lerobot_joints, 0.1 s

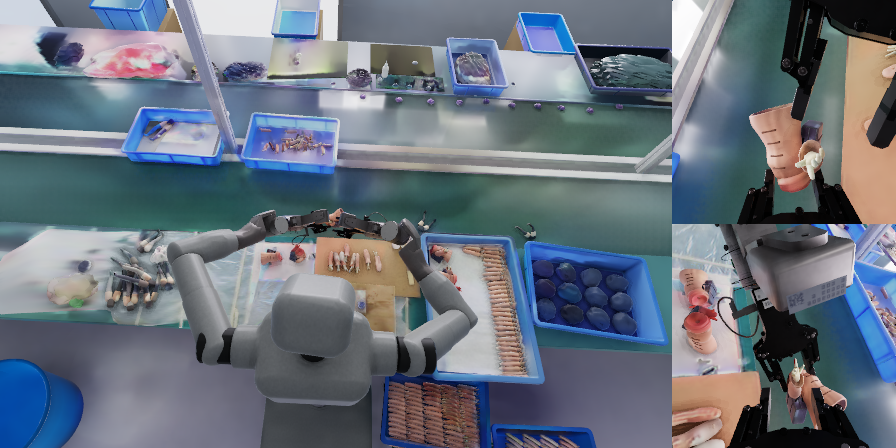R joints 38 41 -46 -93 12 16 43, 507 -42 127, 38 74 -56, 91 -20 36, 40. L joints -80 32 113 -77 -51 1 -11, 558 3 59, 42 -68 -60, -90 -21 -39, 37. Camera -167 -36 1328, 49 0 -87, 5 -100 2
{"right_j1.pos": 38.4, "right_j2.pos": 41.4, "right_j3.pos": -46.5, "right_j4.pos": -93.5, "right_j5.pos": 11.6, "right_j6.pos": 16.4, "right_j7.pos": 43.4, "right_grip.pos": 57, "left_j1.pos": -79.8, "left_j2.pos": 32.0, "left_j3.pos": 113.2, "left_j4.pos": -77.4, "left_j5.pos": -51.2, "left_j6.pos": 1.3, "left_j7.pos": -10.8, "left_grip.pos": 53}

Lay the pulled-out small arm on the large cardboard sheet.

{"right_j1.pos": 38.6, "right_j2.pos": 40.4, "right_j3.pos": -46.9, "right_j4.pos": -92.3, "right_j5.pos": 11.2, "right_j6.pos": 16.2, "right_j7.pos": 43.2, "right_grip.pos": 56, "left_j1.pos": -79.4, "left_j2.pos": 32.4, "left_j3.pos": 113.9, "left_j4.pos": -75.6, "left_j5.pos": -49.1, "left_j6.pos": -2.8, "left_j7.pos": -12.6, "left_grip.pos": 0}
